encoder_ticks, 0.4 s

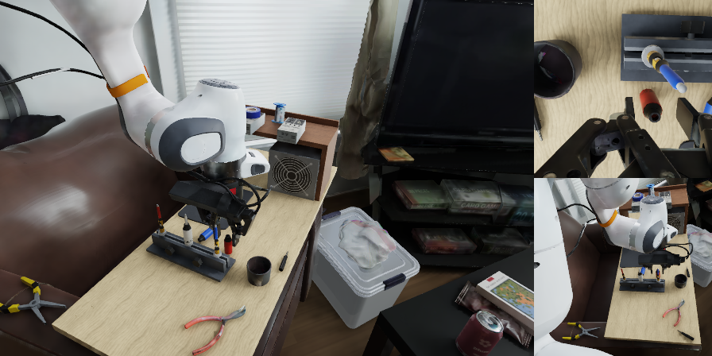R joints -7 30 -7 -132 14 161 -24, 498 -141 271, 0 0 -100, 4 100 0, 45. Camera 45 -392 744, 81 29 -52, 36 -93 4
1974,2392,1968,550,2206,3875,1775,45

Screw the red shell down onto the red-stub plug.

1964,2427,1977,571,2212,3890,1769,45
